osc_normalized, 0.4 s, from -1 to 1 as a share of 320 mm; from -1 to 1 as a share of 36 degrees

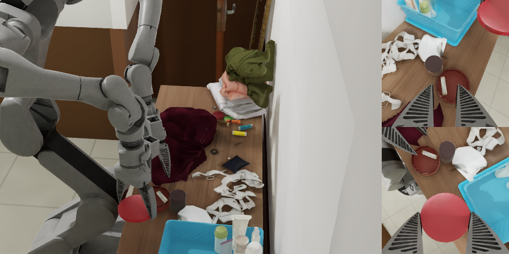R 426 -406 153, 0 1 -100, 91 -42 0, 109. L 438 -197 96, 25 -35 -90, -82 -58 0, 53. Camera 787 -1484 1261, -15 79 -59, 98 18 0

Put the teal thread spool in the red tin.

[0.000, 0.000, 0.000, 0.000, 0.000, 0.000, -0.40, 0.043, 0.032, 0.000, -0.002, 0.001, 0.070, 0.08]
